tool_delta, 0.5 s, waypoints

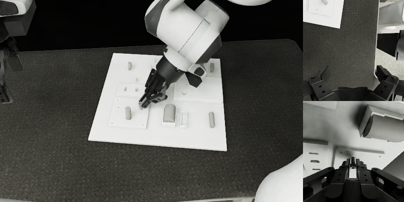R -27 661 606, -57 80 -19, 16 -12 -98, 12. L -276 410 426, 2 100 -4, 9 -4 -100, 85. Camera 706, -1 74 67, 100 1 0

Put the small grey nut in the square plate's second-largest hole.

R504505502512494490488
